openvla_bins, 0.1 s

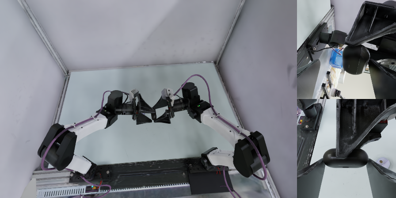R 32 72 826, -97 21 11, -11 -82 57, 68. L 13 80 838, 97 2 23, 20 -60 -77, 80. Camera 956, -2 -56 -83

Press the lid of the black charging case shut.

128 128 128 128 128 128 80 130 127 128 129 135 123 239
